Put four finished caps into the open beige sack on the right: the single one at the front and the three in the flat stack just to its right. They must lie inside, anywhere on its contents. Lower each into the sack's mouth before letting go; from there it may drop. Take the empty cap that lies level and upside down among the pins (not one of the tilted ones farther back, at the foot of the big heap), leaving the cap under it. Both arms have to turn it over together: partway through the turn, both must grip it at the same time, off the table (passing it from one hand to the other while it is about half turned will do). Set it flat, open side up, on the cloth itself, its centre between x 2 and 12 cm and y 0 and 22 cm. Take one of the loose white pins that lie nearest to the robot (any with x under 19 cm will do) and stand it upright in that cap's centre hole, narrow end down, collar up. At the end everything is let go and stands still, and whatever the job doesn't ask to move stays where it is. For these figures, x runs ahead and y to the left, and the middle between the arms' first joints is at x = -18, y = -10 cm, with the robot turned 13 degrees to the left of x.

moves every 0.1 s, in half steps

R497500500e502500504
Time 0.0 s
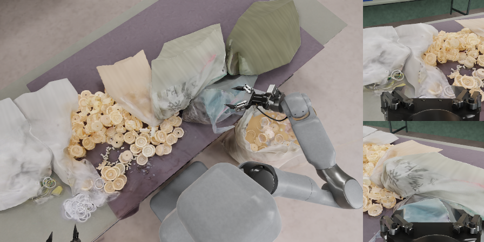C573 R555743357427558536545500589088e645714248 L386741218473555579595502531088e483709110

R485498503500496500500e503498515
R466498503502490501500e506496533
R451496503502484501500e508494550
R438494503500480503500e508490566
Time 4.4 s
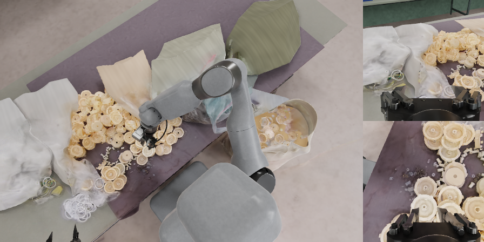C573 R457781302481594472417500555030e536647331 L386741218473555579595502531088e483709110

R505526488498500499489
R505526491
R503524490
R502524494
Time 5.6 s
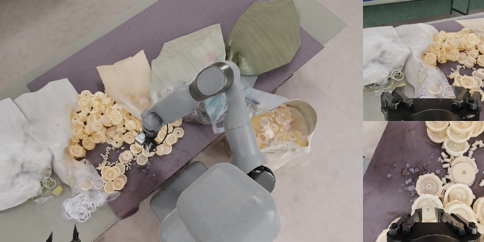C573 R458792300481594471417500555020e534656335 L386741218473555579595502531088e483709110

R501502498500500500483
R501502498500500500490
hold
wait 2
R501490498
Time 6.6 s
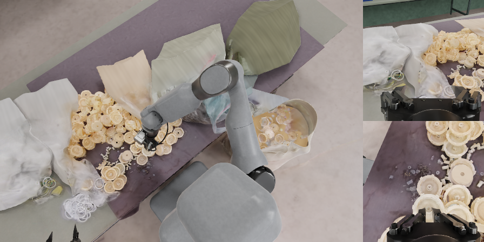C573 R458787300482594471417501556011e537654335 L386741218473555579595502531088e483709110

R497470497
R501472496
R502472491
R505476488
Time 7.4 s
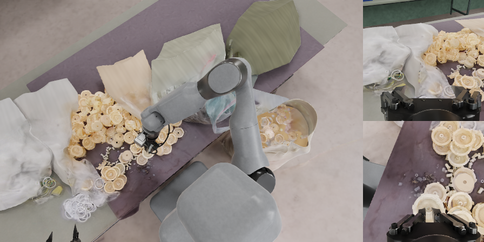C573 R461779295482594471417501555011e541649334 L386741218473555579595502531088e483709110

R508482481
R508482481
R507482482
R503488490
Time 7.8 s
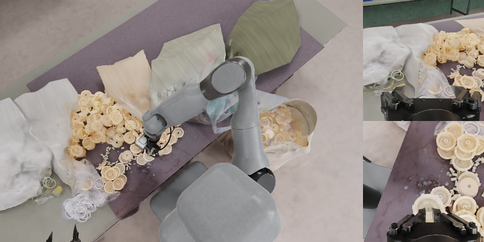C573 R462776292482594471417501555011e543647333 L386741218473555579595502531088e483709110

R501494496
R498496499
R497496500
R497496500
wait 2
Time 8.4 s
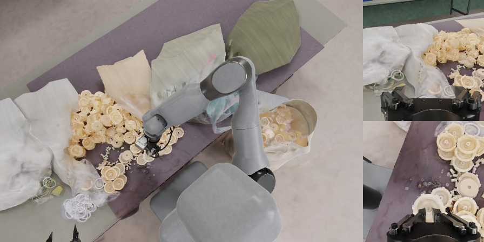C573 R462775292481594471417500555011e544646333 L386741218473555579595502531088e483709110

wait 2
R506500505e501496498
R524500517503496497490e509486492
R553500533504490493490e517472486
R580498547503488490490e529458477
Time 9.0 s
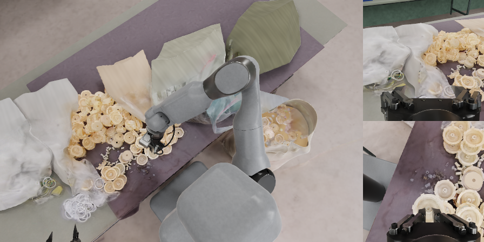C573 R470775296486595472414502551011e546642330 L386741218473555579595502531088e483709110

R608494560504486485490e538448469
R635486569505484481490e547440461
R656474571504484480490e555436452
R679462569502486476490e564436444
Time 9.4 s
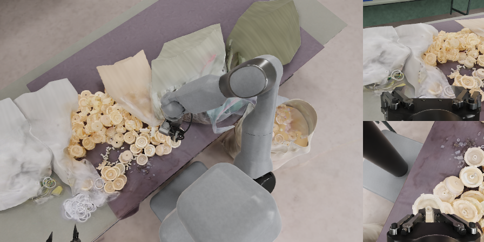C573 R499771310503596473410514540011e556630322 L386741218473555579595502531088e483709110

R698452558499486473490e568440439
R708444543494486472490e572446435
R711436526490490471490e576454433
R705432508487492474490e577462431
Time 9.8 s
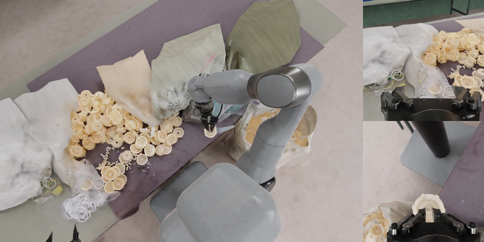C573 R542758318525592470411534529011e571620309 L386741218473555579595502531088e483709110

R695432492486492476490e574470432
R680436476484492479490e569478435
R659444467483492483490e564486441
R634454462483494486490e556492448
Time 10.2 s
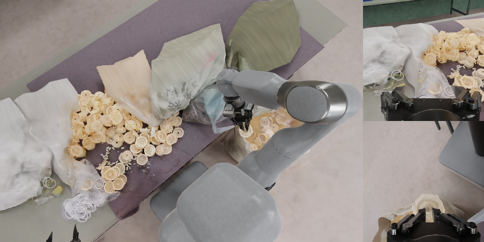C573 R579745313541583462415550518011e585615296 L386741218473555579595502531088e483709110

R607464464486494489490e545496457
R577474472489496494490e534498468
R544486481493498496490e521500481
R518496491e509502495
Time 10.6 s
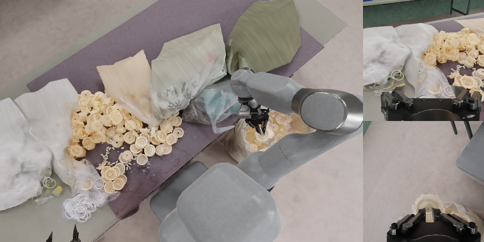C573 R592741309545578457417555513011e591615290 L386741218473555579595502531088e483709110

R505500497
hold
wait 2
R506504505503502500490e507502501
R516520518509510502490e523510503
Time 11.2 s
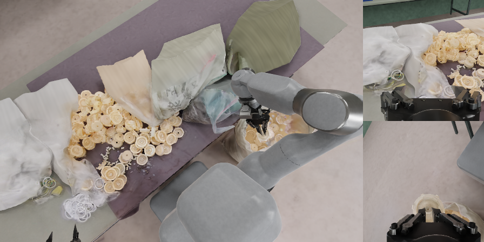C573 R593742309545579458418555515012e593616290 L386741218473555579595502531088e483709110

R531540538517522504490e543522507
R551560555526532503490e561534511
R572578567531538500490e574546514
R594596569534540497490e580558519
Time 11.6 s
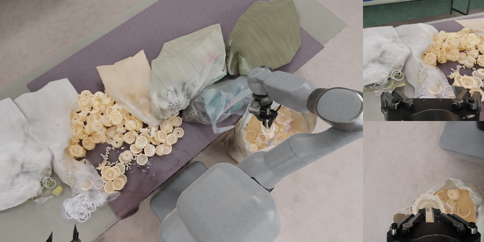C573 R606756322536587466424548543012e606624293 L386741218473555579595502531088e483709110

R615612568535540495490e583570522
R632624559533536491490e582580523
R644632548531528484490e575588525
R644634535528518482490e565592528
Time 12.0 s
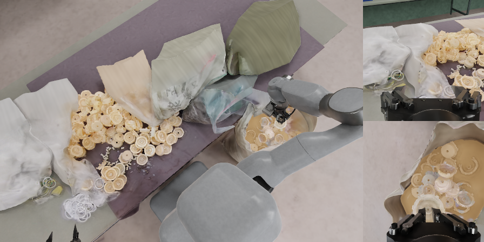C573 R634782334538591481440540570011e622641298 L386741218473555579595502531088e483709110

R636628523526508480490e554590526
R621614516524500481490e541586526
R598598513518494484490e531578525
R575578512514492486490e521566522
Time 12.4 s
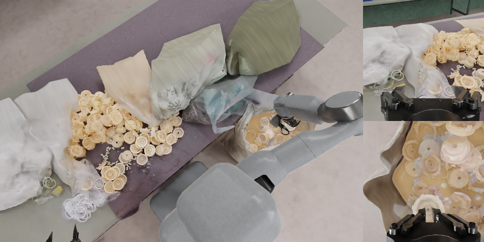C573 R657805338549587496444535575011e630657303 L386741218473555579595502531088e483709110

R552556512509492489490e513550519
R531534507505494494490e507530511
R515512504e502510504
R504500501
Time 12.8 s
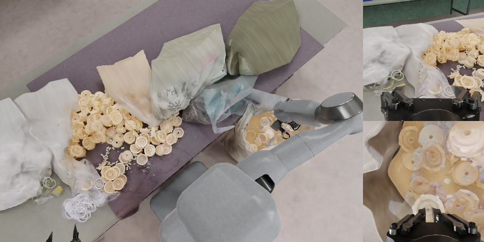C573 R662811339553585501443535574011e631663305 L386741218473555579595502531088e483709110

hold
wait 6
R502492501500500500514
R500484500500500500512
R498490499500500500509
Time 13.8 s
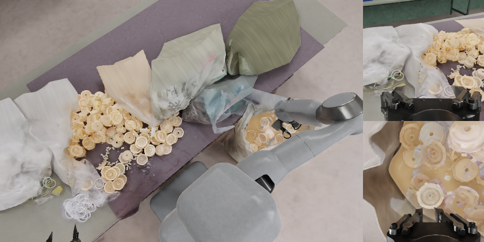C573 R663809340553585501443535574021e631662305 L386741218473555579595502531088e483709110

R497498497
hold
hold
hold
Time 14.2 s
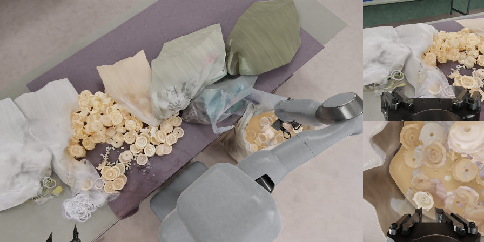C573 R662809340553585501443535574022e631661304 L386741218473555579595502531088e483709110

hold
hold
R494496498499500502500e498496499
R479478494496504505500e495480493
R460454488491510508500e490460487
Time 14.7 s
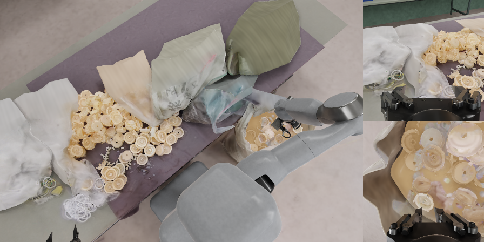C573 R659806338551586497444535575022e630658303 L386741218473555579595502531088e483709110

R438430488487512513500e482444480
R412410487483508517500e472428477
R389392484479502519500e461418475
R371380477475494518500e449414474
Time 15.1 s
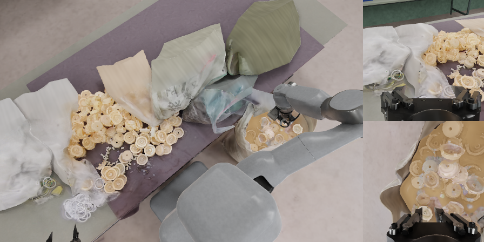C573 R639786334539590482443539572022e623643298 L386741218473555579595502531088e483709110

R359374470472484518500e438412475
R355372456469476516500e428414474
R362376444467468512500e421418477
R377388435467462509500e416428480
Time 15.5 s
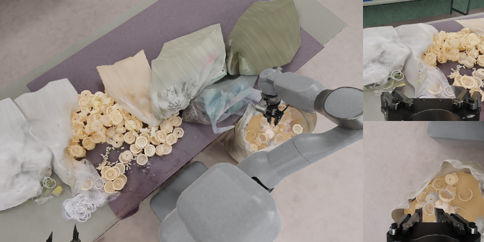C573 R610759324534588467427547550022e609626293 L386741218473555579595502531088e483709110

R396402431466460503500e416438483
R419418431467462499500e422452488
R441436439473466498500e434464490
R460456454478474498500e449474492
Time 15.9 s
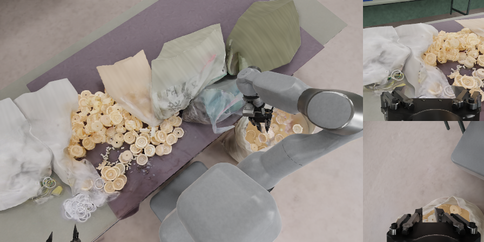C573 R594743311543580458418554519022e594616290 L386741218473555579595502531088e483709110

R479476472487484497500e468486497
R493492489496494499500e487494500
R498498496
hold
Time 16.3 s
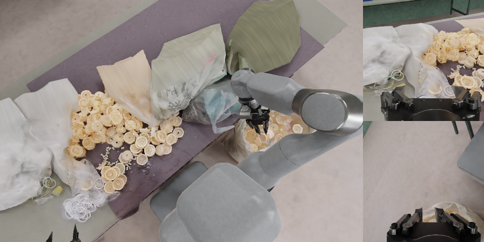C573 R593740309546578458417555513022e591615290 L386741218473555579595502531088e483709110

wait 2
R492502504e496500505
R473510514503502503500e486500514
R445522530509504505500e473502530
R417532541513504506500e461504541
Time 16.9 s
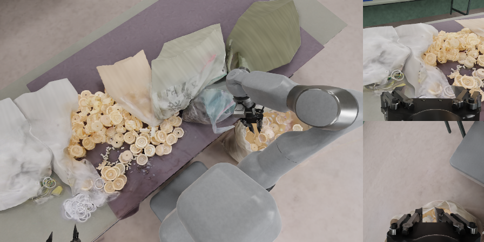C573 R584744312542581460416552517022e587615294 L386741218473555579595502531088e483709110

R390542547516504508500e448508553
R363554548517506514500e439514561
R340564544517506517500e433524569
R320572534516506521500e428534575
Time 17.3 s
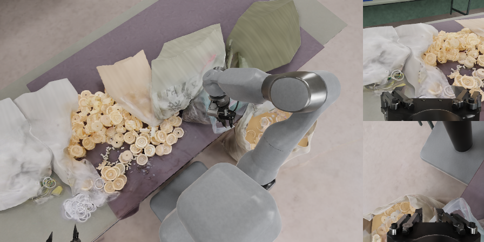C573 R553756321530590469412539528022e575619307 L386741218473555579595502531088e483709110

R303576517514506524500e425542578
R295574500510510526500e425554578
R289570483506512528500e428562575
R294564468503514528500e432568571
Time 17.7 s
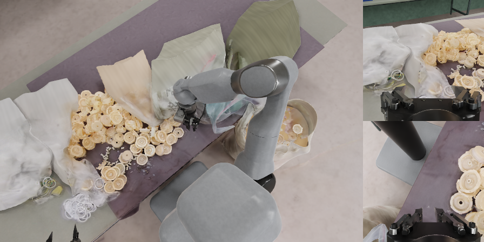C573 R510771320509596474409519538022e560630322 L386741218473555579595502531088e483709110

R307554455501514527500e438572563
R326542448498516524500e446572554
R345530446495518522500e455570546
R369520452495518519500e463566539
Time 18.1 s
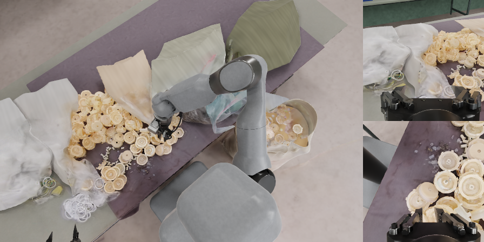C573 R475779310489596473413504549022e549644333 L386741218473555579595502531088e483709110

R396512459494514513500e470556530
R427508469495510509500e478542521
R457504483498508506500e488526511
R484502495e496510505
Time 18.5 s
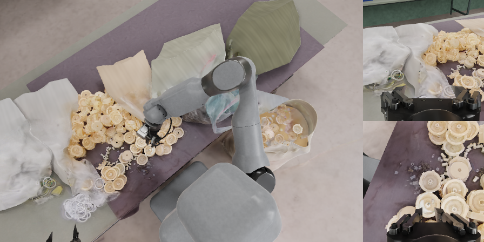C573 R462780304482594472417500555022e545652337 L386741218473555579595502531088e483709110

hold
hold
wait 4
R500512497
R497522495
